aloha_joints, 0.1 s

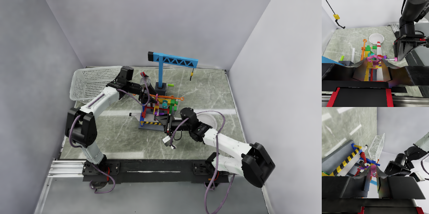R joints 42 66 32 8 -36 -106, 219 -6 190, 14 93 -35, 4 34 94, 16. L joints -22 101 81 -20 71 38, 328 7 237, -13 -97 -21, -99 13 1, 45. Camera -150 -2 952, 50 -2 -86, 0 -100 2
[-0.393, 1.755, 1.408, -0.354, 1.232, 0.659, 0.52, 0.737, 1.148, 0.566, 0.148, -0.630, -1.848, 0.18]

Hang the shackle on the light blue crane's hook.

[-0.394, 1.760, 1.386, -0.324, 1.234, 0.658, 0.00, 0.756, 1.191, 0.575, 0.195, -0.610, -1.854, 0.00]
